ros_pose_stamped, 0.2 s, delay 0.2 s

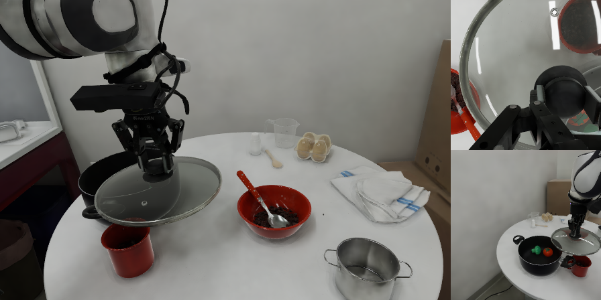R 496 6 192, -2 -2 -100, -28 96 -2, 44. Camera 148 -364 453, 77 47 -44, 49 -87 -7
pose: {position: {x: 0.4957, y: 0.0063, z: 0.1918}, orientation: {x: 0.143, y: -0.990, z: 0.011, w: 0.010}}
gripper: {position: 0.0444}

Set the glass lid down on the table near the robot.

pose: {position: {x: 0.4632, y: -0.0494, z: 0.2061}, orientation: {x: 0.152, y: -0.988, z: -0.002, w: -0.001}}
gripper: {position: 0.0048}
